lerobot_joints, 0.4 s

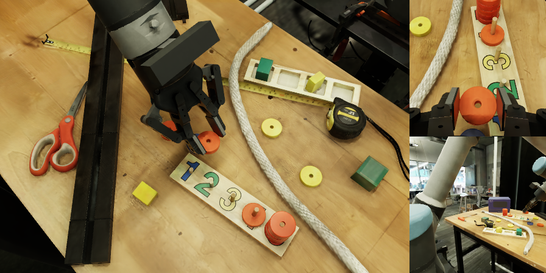R joints -207 -61 89 -96 -58 -127, 627 -27 91, -4 61 -79, 100 6 0, 33. Camera 780 149 538, -30 -35 -89, -75 67 -1
{"j1.pos": -207.4, "j2.pos": -60.5, "j3.pos": 88.5, "j4.pos": -96.0, "j5.pos": -58.2, "j6.pos": -127.2, "grip.pos": 39}

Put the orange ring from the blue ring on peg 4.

{"j1.pos": -198.3, "j2.pos": -60.6, "j3.pos": 91.2, "j4.pos": -104.2, "j5.pos": -55.2, "j6.pos": -117.0, "grip.pos": 24}
